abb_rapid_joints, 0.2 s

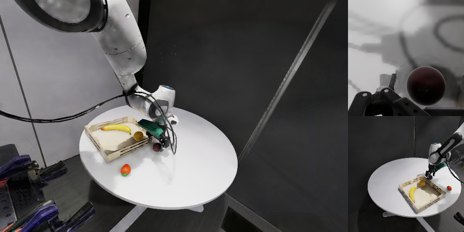R joints -12 55 7 -92 -9 145 -1, 665 -67 32, -2 0 -100, -1 100 0, 88. Camera 196 -428 532, 77 47 -44, 59 -78 20
MoveAbsJ [-12.2,54.5,6.8,-92.1,-9.2,145.0,-0.6], vmax, fine, tool0;
g_MoveTo 87.6;

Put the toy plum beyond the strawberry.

MoveAbsJ [-12.1,56.5,6.6,-90.0,-9.5,146.0,-1.0], vmax, fine, tool0;
g_MoveTo 88.2;
